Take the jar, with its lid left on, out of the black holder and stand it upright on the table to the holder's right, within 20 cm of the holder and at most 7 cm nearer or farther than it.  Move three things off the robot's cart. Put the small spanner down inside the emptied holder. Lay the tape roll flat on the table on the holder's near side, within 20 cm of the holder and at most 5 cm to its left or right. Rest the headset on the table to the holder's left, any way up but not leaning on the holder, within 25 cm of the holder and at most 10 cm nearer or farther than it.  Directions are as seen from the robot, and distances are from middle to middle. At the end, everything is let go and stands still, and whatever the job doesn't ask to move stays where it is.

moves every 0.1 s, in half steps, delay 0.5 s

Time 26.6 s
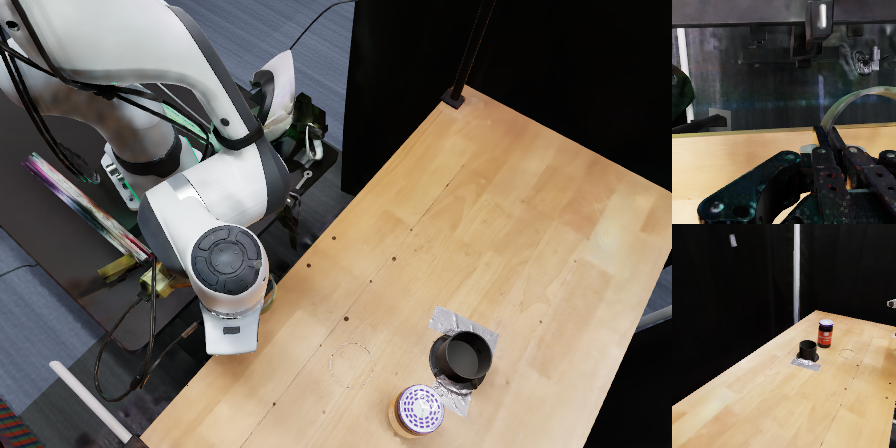C562 R458688307483597516566500575004e427533357

R594498491
R594498489
R594498489
R594496489
R594496489
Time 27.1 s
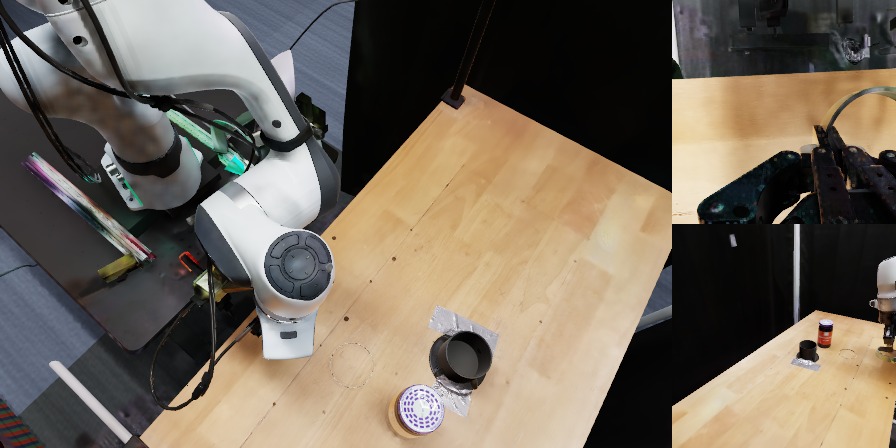C562 R478687305483597516566499575004e435536353

R595496487
R595496487
R596496485
R594498485
R594500485
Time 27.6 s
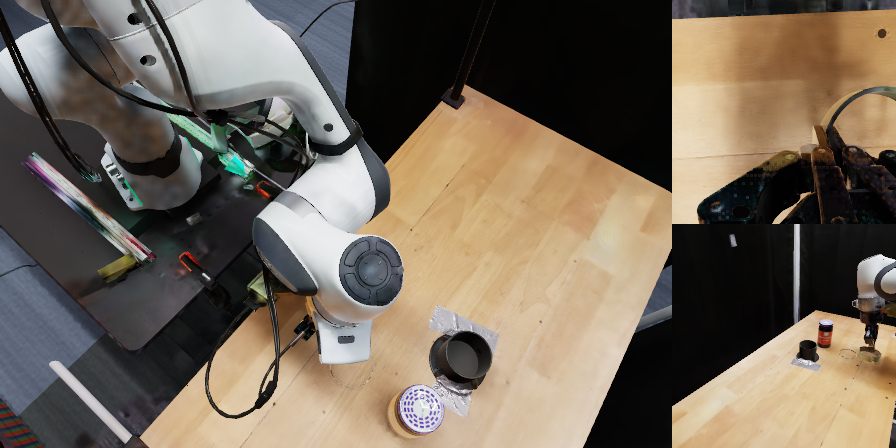C562 R496687304483597516566499575004e443540348

R587518485501504504496
R577532486501504504496
R553532488500504506496
R532538488500502506496
R518536488498502506496
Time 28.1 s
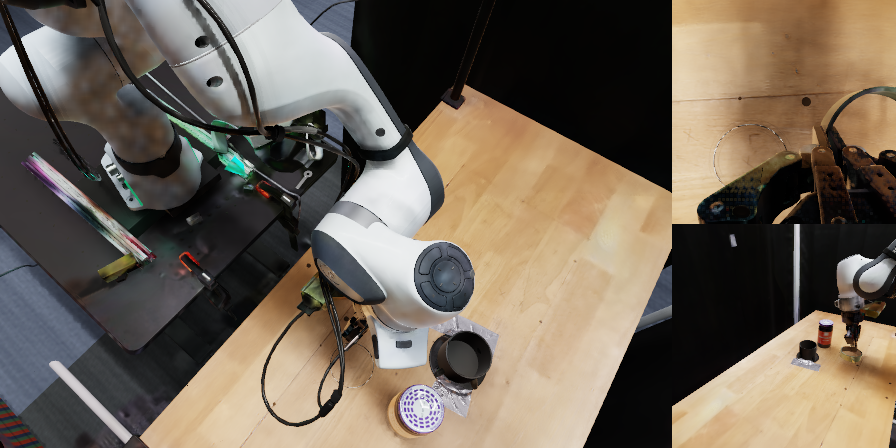C562 R512687303483597517566499575004e450546345

R510532488498502506496
R508526488496502505496
R506522487495502505496
R504518487495502503496
R500516485495502503496
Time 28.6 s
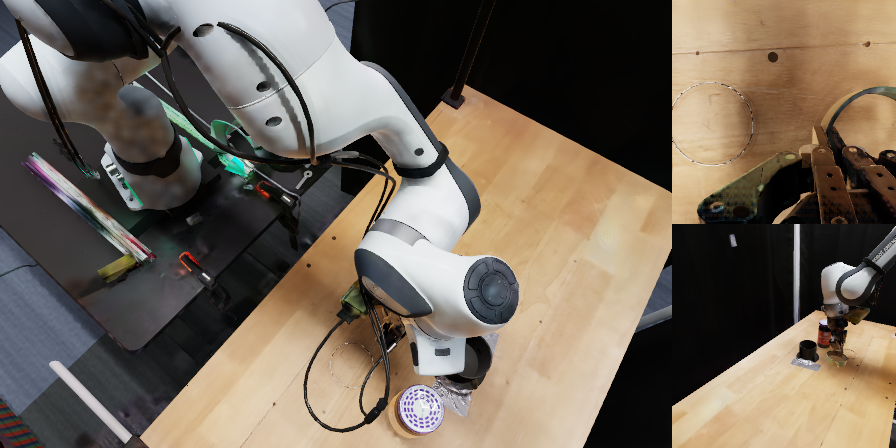C562 R524693302483597518566498575004e458553340

R500510485493502502496
R498510485493502502496
R498510485493502502496
R498508485493500502496
R498504485493500502496
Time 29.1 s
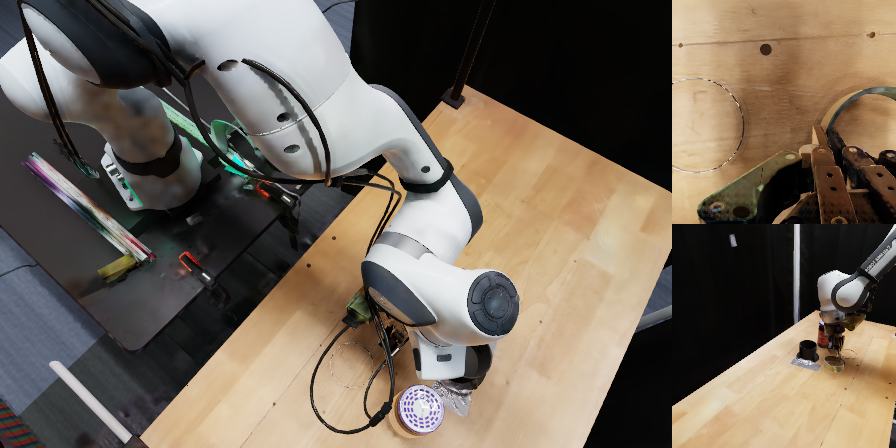C562 R525699303482596520566497575004e461558338

R498504485493500502496
R498504485493500502529
R498504485493500502529
R498504485493500502527
R498500485493500502519
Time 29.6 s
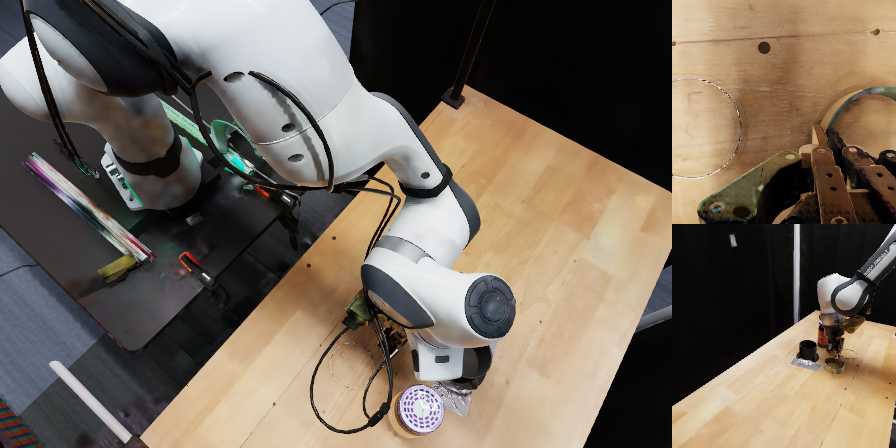C562 R525701303482596520567497574004e462559337

R496498484493500502510
R496496486493500502500
R496496491
R497496497
R498496499
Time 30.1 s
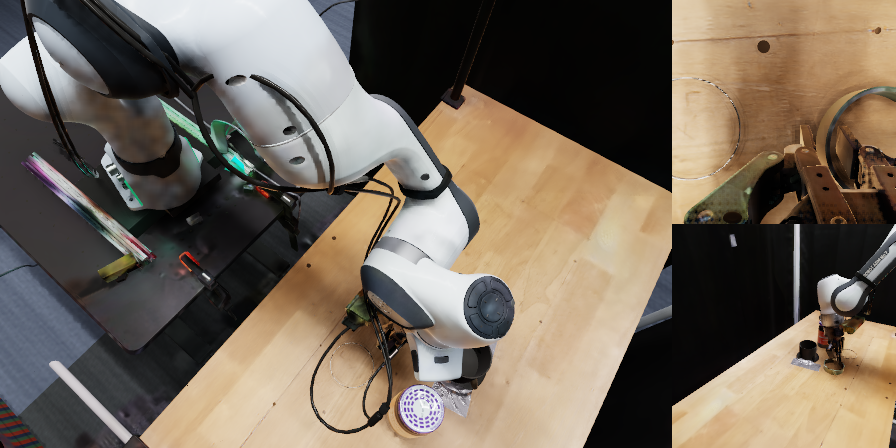C562 R526702303482596520567497574027e462559337

R498496501
R498496501
R498496501
R498496501
R498496501
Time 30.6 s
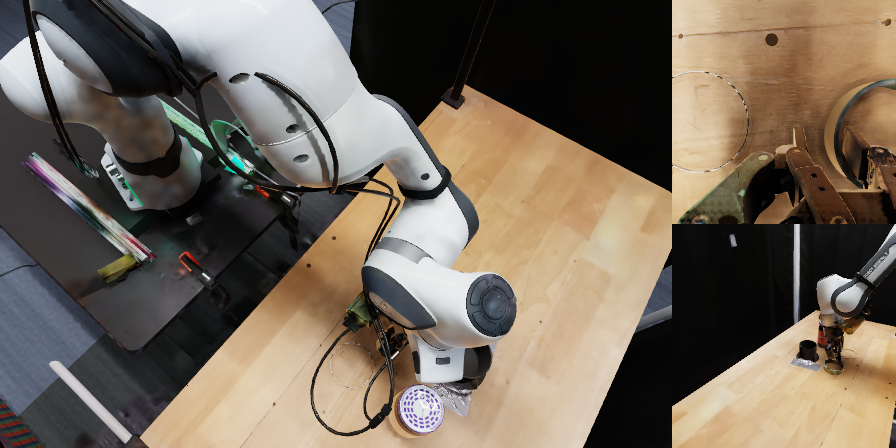C562 R525702301481597517567500574033e463559337

R498496501
R498496501
R498496501
R498498501
R495500503
R495500503
R495500503
R495500503
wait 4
R501484498
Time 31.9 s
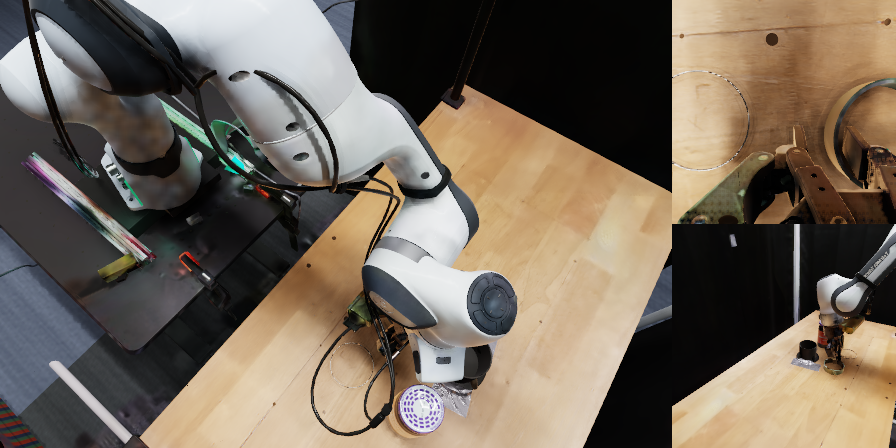C562 R525702301481597517567500574033e462559338

R501466498
R498440506
R496420513
R487416538501504504500
R483420562500506506500
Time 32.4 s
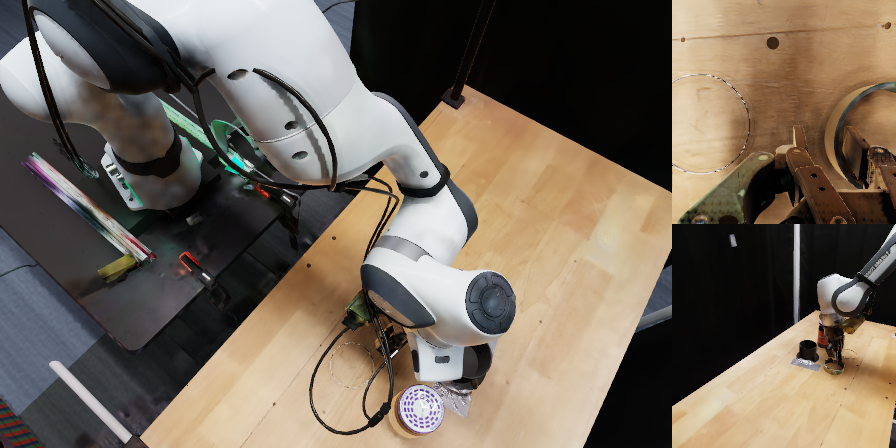C562 R525702301481597517567500574033e462558338

R478434585498510508500
R476446599498510508500
R475452605496512507506
R473454603495512509506
R472454600493514509507
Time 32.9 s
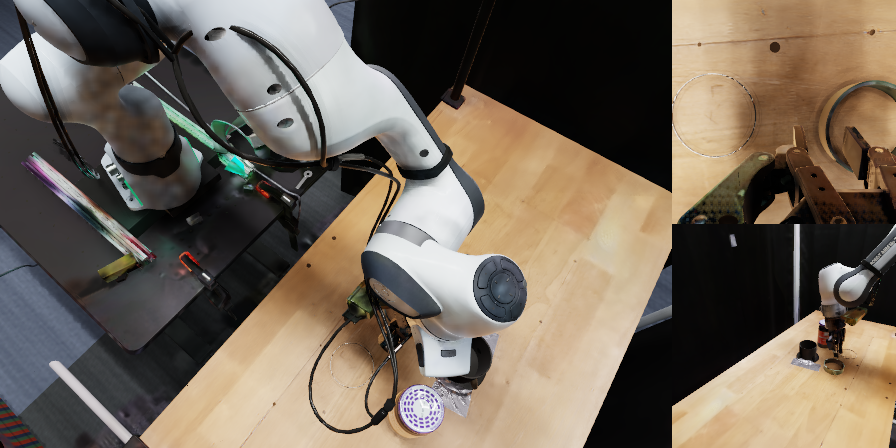C562 R525690302482597515568502574033e458552342

R470454598493514509500
R471454596493514510500
R472454594491514510500
R472452594491516510500
R472452592491516510500
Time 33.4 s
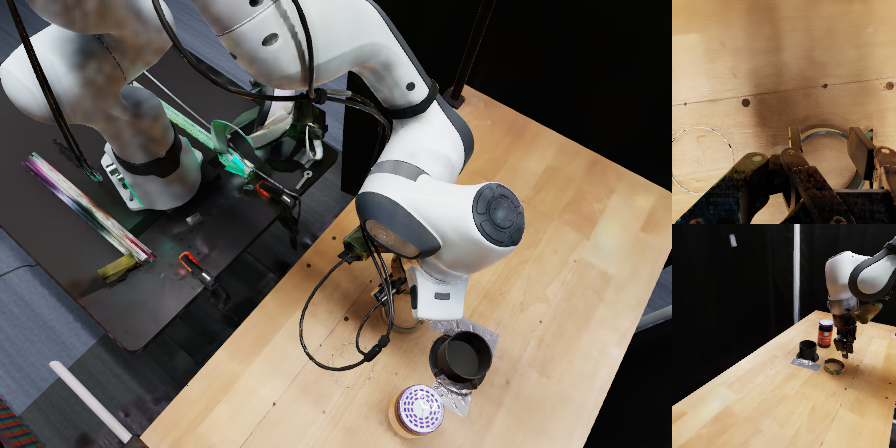C562 R522683317479597513572506570039e453544351

R472452592489516511505
R473452590489516511505
R473452590489516511506
R473452590489516511500
R473452588489516511500
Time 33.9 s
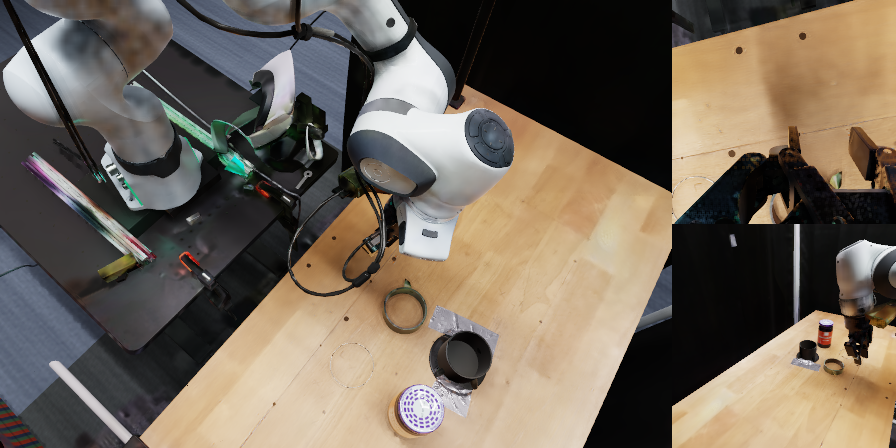C562 R518676334476597510577513562042e446538360

R475452590489516511500
R476454591489516511500
R476454591490518512500
R478454593490518512506
R477454595490518512506
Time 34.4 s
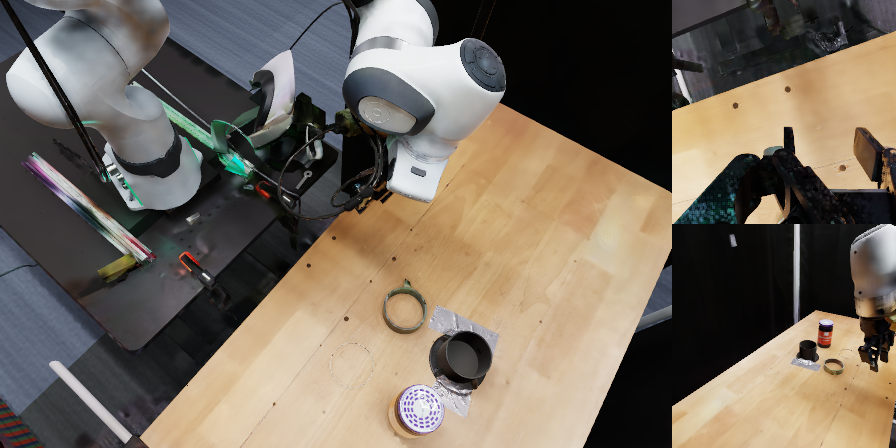C562 R514668352471596505583522552048e439534369

R476456599493520510507
R473456603493520510500
R469460603495520511500
R466462605495520511500
R462466604495520511500
